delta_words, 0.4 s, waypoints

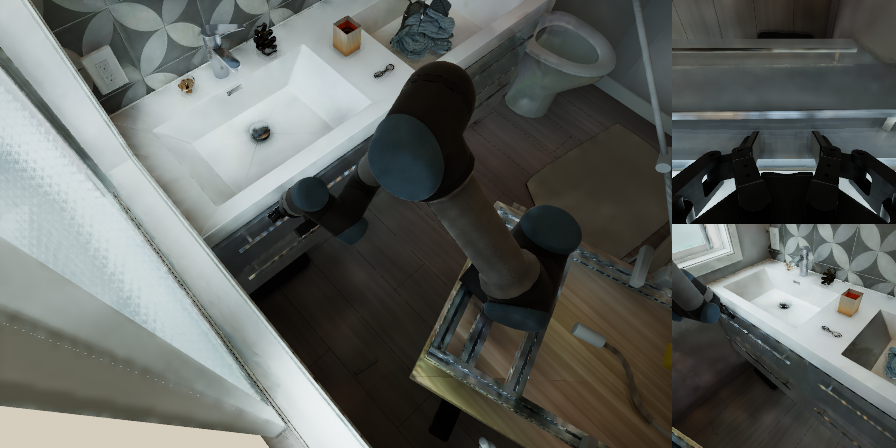R -124 1063 587, -30 89 35, -75 0 -66, 52. Camera 983, 2 89 45, 100 -2 0

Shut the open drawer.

R left 7 down 2 away 9 tipaway 0 open 1
